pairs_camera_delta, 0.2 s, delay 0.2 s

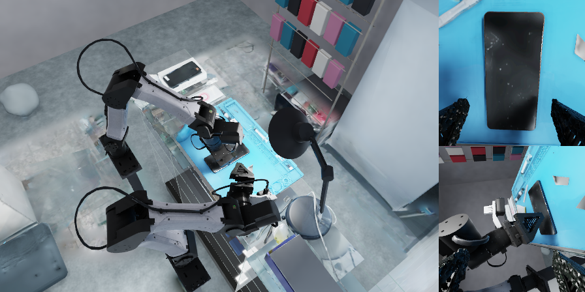R 54 95 977, -2 -63 78, -12 78 62, 93. L 6 25 1152, 20 37 91, 56 71 -41, 93. Camera 1038, 0 -53 -85

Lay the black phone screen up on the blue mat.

R: position x=+0 y=+0 z=+0 rotation rx=+0.1 ry=-0.1 rz=+0.0 grip=+1 | L: position x=-5 y=-24 z=-52 rotation rx=+3.0 ry=+4.6 rz=-2.8 grip=+1
